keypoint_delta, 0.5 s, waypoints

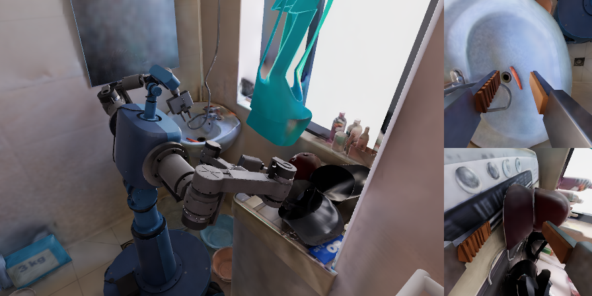R 197 757 885, 90 40 21, 35 -91 23, 60. L -211 760 1432, 31 95 1, -81 27 -51, 33. Camera 1640, 0 56 83, 100 0 0

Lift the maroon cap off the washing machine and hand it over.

R500504500502497502499505500 L500500500504499502496501498
